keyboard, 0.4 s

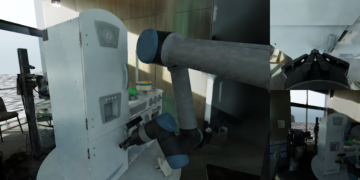R -65 387 612, -66 61 43, 54 0 84, 1. Camera 207, 0 17 98, 100 1 0

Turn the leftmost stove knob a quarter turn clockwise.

> d85 r27 w27 i7 q1 j3 z40
